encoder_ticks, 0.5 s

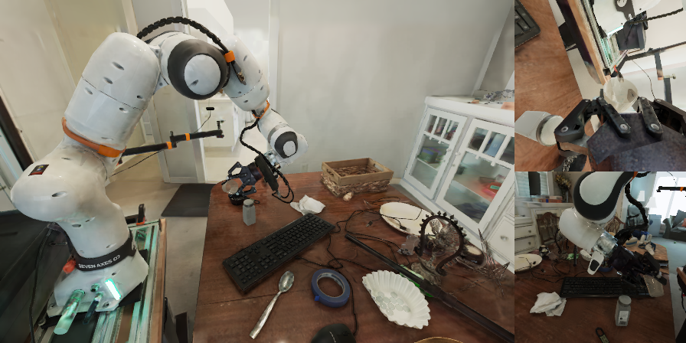R joints -1 36 20 -103 11 81 -50, 348 195 189, -89 7 -46, -41 36 84, 49. Camera 238 -499 609, 28 85 -45, 95 -32 -1
2031,2463,2273,875,2172,2964,1479,49

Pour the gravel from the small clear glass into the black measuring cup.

2016,2360,2206,766,2117,2947,1600,9
